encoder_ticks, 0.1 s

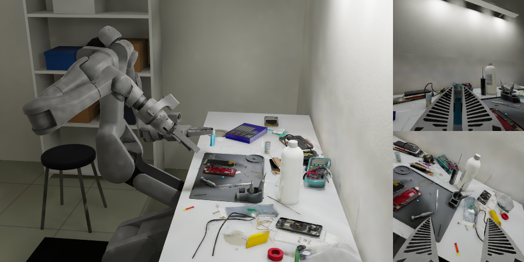R joints -139 -61 64 -166 115 -63 -56, 361 -272 205, 74 0 -67, 31 -89 33, 119. L joints 107 61 49 -105 -10 -54 44, 396 150 122, 92 -34 18, -34 -94 1, 16. Camera 524 -1771 824, -9 93 -34, 100 10 0
471,1359,2780,156,3357,1326,1410,119,3262,2739,2607,854,1935,1436,2551,16

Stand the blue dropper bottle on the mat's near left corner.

471,1359,2780,156,3357,1326,1410,119,3246,2704,2621,914,1938,1409,2535,10
